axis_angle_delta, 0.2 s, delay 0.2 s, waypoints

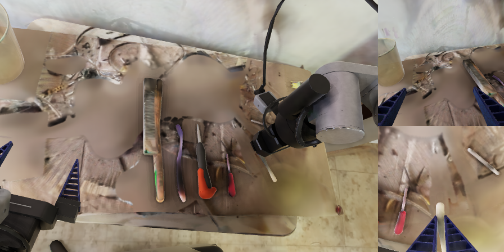R 277 -154 65, 0 0 -100, 32 -95 0, 12. L 241 314 203, 92 -27 -28, -29 -96 -2, 103. Camera 137 198 694, 30 -25 -92, -7 -97 24

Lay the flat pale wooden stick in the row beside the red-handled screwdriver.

right position: -2.1 0.1 -1.1; rotation: 0.01 0.03 -1.00 16.7; gripper: 0.0
